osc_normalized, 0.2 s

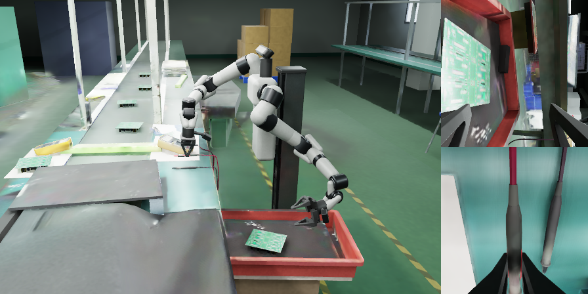R 379 131 59, 7 1 -100, -4 100 1, 12. L -64 482 -96, 96 18 -21, 23 -12 97, 72. Camera 367 1867 725, -8 -94 -34, -100 8 0

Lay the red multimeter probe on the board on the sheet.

[-0.062, -0.154, 0.205, 0.001, 0.001, 0.000, 0.91, 0.000, 0.000, 0.000, 0.000, 0.000, 0.000, -0.64]
